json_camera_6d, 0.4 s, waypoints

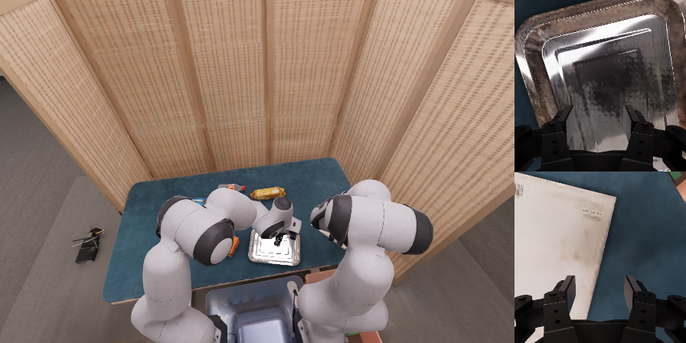R 381 317 1135, 2 67 75, -50 65 -57, 45. L 113 338 1127, 4 65 76, -33 72 -61, 45. Camera 1131, -3 -66 -75
{"right": {"position": [0.381, 0.317, 1.135], "rotation": [0.864, 0.363, -0.349, -0.503, 0.653, -0.567], "gripper": 0.045}, "left": {"position": [0.113, 0.338, 1.127], "rotation": [0.945, 0.224, -0.240, -0.326, 0.725, -0.607], "gripper": 0.045}}

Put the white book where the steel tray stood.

{"right": {"position": [0.478, 0.334, 1.129], "rotation": [0.750, 0.484, -0.451, -0.661, 0.568, -0.490], "gripper": 0.045}, "left": {"position": [0.212, 0.276, 1.180], "rotation": [0.859, 0.362, -0.362, -0.510, 0.669, -0.541], "gripper": 0.045}}
